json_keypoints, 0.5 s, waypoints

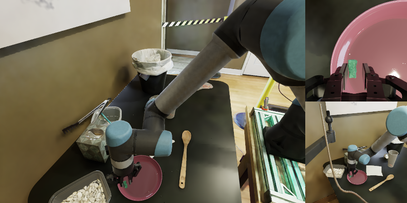R 570 357 28, 4 5 -100, -66 -75 -7, 22. Camera 346 562 637, 33 -73 -60, -92 -39 -3
{"arm": {"points": [564.8, 350.3, 147.6, 583.6, 372.2, 29.2, 555.9, 340.8, 26.5]}}

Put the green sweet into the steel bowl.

{"arm": {"points": [569.5, 357.0, 148.5, 584.6, 374.2, 28.8, 557.2, 342.5, 28.2]}}
